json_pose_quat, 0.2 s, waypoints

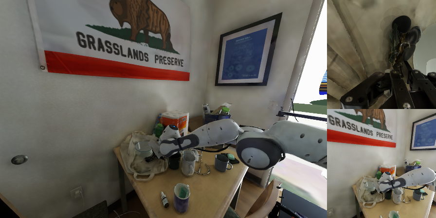R 872 184 24, 45 18 -88, 88 12 47, 15. Camera 259 574 591, 77 -60 -22, -61 -79 2
{"arm": {"position": [0.872, 0.184, 0.024], "rotation": [0.117, 0.626, 0.739, 0.218], "gripper": 0.015}}

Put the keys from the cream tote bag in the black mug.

{"arm": {"position": [0.852, 0.190, 0.050], "rotation": [0.114, 0.627, 0.740, 0.217], "gripper": 0.000}}
